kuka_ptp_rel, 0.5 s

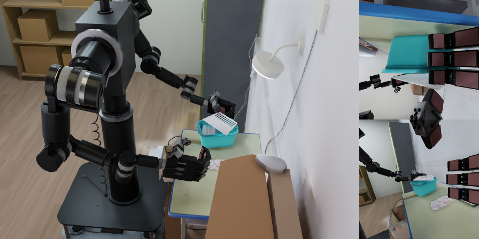R joints 79 -94 -80 -86 87 18 -11, 414 -253 249, 64 55 54, 44 32 -84, 70, tips -26 91 162, -15 162 187, -20 186 164, -17 207 136. L joints 62 81 99 31 33 36 57, 541 207 123, 35 -62 70, -53 48 69, 16, tips -17 -101 155, -32 -113 133, -38 -133 110, -38 -150 84. Camera 503 -1621 1334, -9 82 -56, 99 11 0

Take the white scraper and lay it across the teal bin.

R: GRIP(69.6)
L: PTP_REL {A1 2.40, A2 -2.00, A3 0.54, A4 2.89, A5 0.43, A6 -0.60, A7 -0.72}
L: GRIP(34.5)
L: SET_thumb({thumb_x -2.3, thumb_y 0.9, thumb_z 0.9})
L: SET_index({index_x 1.5, index_y -20.2, index_z 16.8})
L: SET_middle({middle_x 1.5, middle_y -21.2, middle_z 16.6})
L: SET_ring({ring_x 1.4, ring_y -21.4, ring_z 15.6})
